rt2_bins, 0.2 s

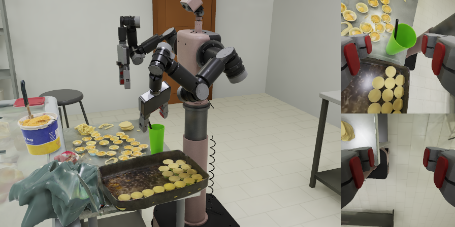R 339 -409 207, 0 2 -100, 3 -100 -2, 105. L 362 321 222, -15 -62 -77, -92 -21 34, 106. Base. Camera 815 1849 845, -31 -89 -34, -94 33 0

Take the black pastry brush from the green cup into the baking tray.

0 128 128 128 128 128 128 0 132 124 130 117 117 119 0 128 128 128
